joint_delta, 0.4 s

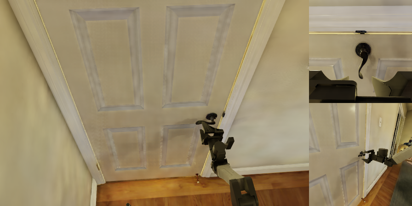R joints 4 147 101 47 6 90, 697 80 130, 100 -3 1, 1 0 -100, 74. Camera -62 424 1370, 61 -6 -79, -10 -100 0

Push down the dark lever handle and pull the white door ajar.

R495566644400490499499
